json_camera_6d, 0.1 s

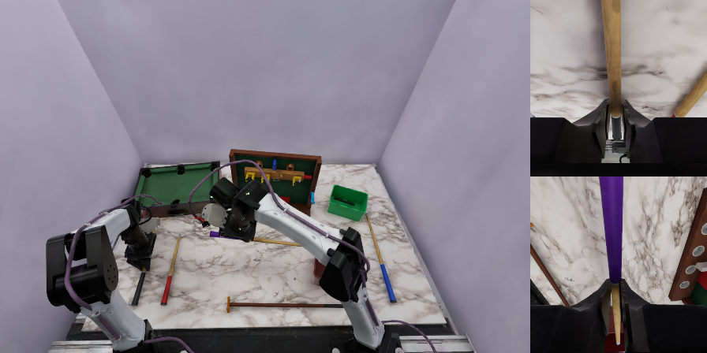R -62 191 759, -26 54 80, 10 -81 58, 13. L -413 308 833, -2 70 72, 100 -2 5, 13. Camera 840, 1 -68 -73
{"right": {"position": [-0.062, 0.191, 0.759], "rotation": [-0.960, -0.234, -0.151, 0.105, -0.806, 0.583], "gripper": 0.013}, "left": {"position": [-0.413, 0.308, 0.833], "rotation": [-0.047, -0.717, 0.695, 0.999, -0.018, 0.049], "gripper": 0.013}}

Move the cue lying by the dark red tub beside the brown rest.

{"right": {"position": [-0.097, 0.215, 0.761], "rotation": [-0.956, -0.258, -0.143, 0.132, -0.809, 0.573], "gripper": 0.000}, "left": {"position": [-0.413, 0.308, 0.833], "rotation": [-0.047, -0.717, 0.695, 0.999, -0.018, 0.049], "gripper": 0.000}}
